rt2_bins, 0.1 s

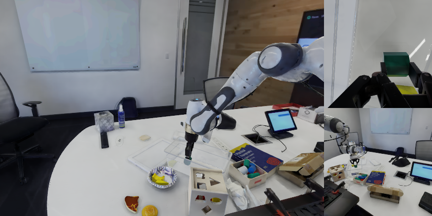R 633 200 63, 1 4 -100, -79 62 1, 39. Camera -157 618 681, 89 -28 -35, -29 -96 3

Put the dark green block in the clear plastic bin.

0 128 128 127 128 128 128 254
